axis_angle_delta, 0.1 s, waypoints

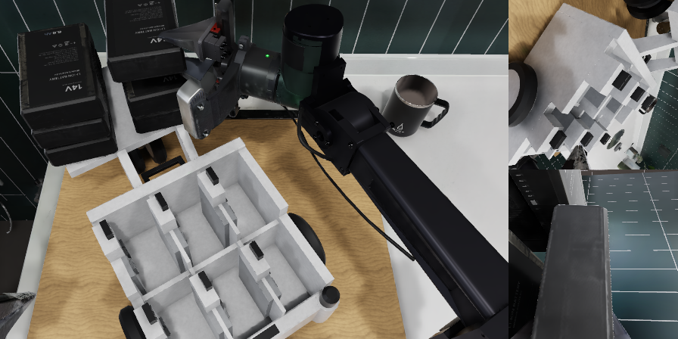R 416 49 363, 39 92 -8, 8 5 100, 37. L 133 203 270, 57 -41 -71, 74 -10 66, 0. Camera 7 -26 753, 51 -5 -86, -3 -100 4

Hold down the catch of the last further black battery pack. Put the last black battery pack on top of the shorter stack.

right position: 0.5 0.5 -1.0; rotation: -0.16 0.24 0.96 0.5; gripper: 0.0
left position: 0.0 0.0 0.0; rotation: -0.81 0.22 -0.54 0.4
